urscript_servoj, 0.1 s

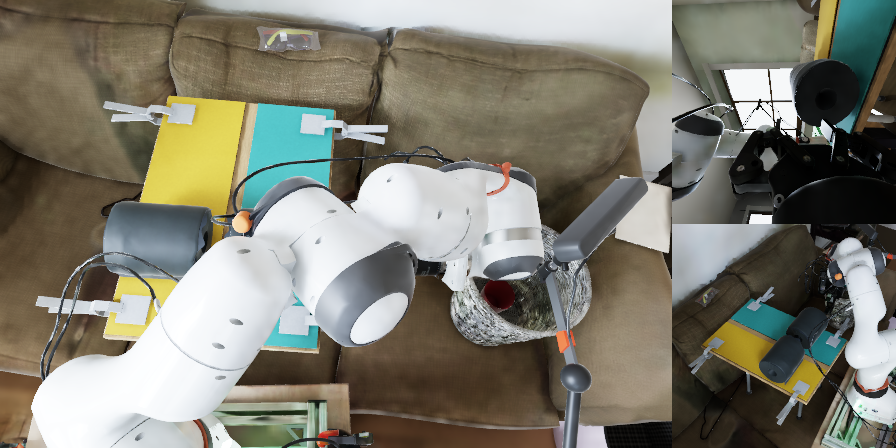R joints -43 53 -24 -86 41 41 102, 306 -270 642, -5 100 3, -3 3 -100, 74. Camera 3 -204 1413, 43 -6 -90, -1 -100 6
servoj([-0.7523, 0.9172, -0.4157, -1.4986, 0.7215, 0.7242, 1.7729])
rq_move(41)

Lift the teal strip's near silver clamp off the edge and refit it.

servoj([-0.7970, 1.1809, -0.2814, -1.0878, 0.4194, 0.5031, 1.6882])
rq_move(42)
